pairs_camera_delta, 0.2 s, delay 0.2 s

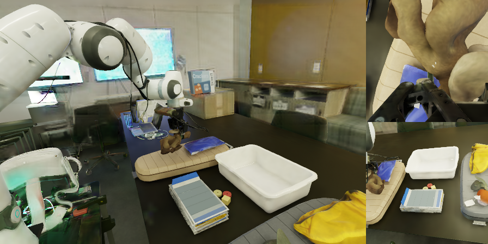R -23 78 990, 8 95 30, -68 -17 71, 52. Camera 546, -7 -95 -29

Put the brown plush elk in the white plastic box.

position x=+76 y=-5 z=-25 rotation rx=+1.1 ry=-3.9 rz=-7.7 grip=-39
